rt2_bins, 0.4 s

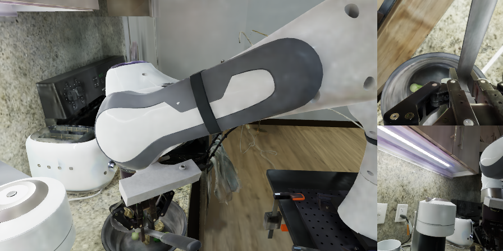R 568 138 82, -4 12 -99, 82 57 4, 19. Camera 462 489 491, 4 -91 -41, -100 -5 0

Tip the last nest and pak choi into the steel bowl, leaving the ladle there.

0 128 137 124 131 127 128 255
